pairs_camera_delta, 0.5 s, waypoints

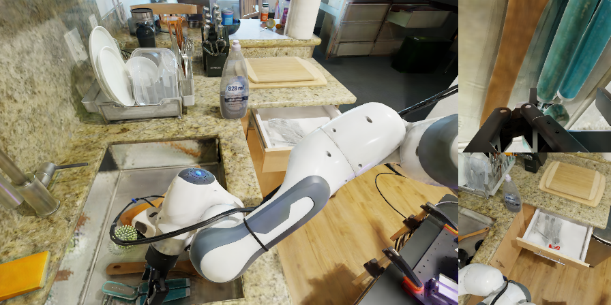R -200 338 546, -40 86 32, 36 47 -80, 65. Camera 504, 2 -73 -68

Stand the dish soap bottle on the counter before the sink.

position x=+50 y=-170 z=-86 rotation rx=+2.1 ry=+9.6 rz=+10.3 grip=+1
